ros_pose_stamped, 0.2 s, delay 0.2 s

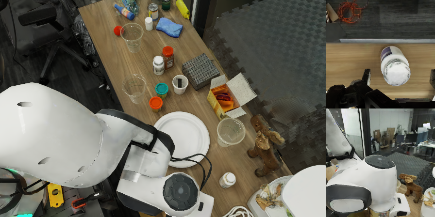R 429 -224 86, 1 1 -100, 1 100 1, 81. Camera 364 -270 948, 18 38 -91, 90 -43 0
pose: {position: {x: 0.4295, y: -0.2237, z: 0.0862}, orientation: {x: 0.003, y: 1.000, z: 0.004, w: 0.007}}
gripper: {position: 0.0808}

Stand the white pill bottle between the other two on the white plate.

pose: {position: {x: 0.4301, y: -0.2267, z: 0.0406}, orientation: {x: -0.001, y: 1.000, z: 0.001, w: -0.001}}
gripper: {position: 0.0722}
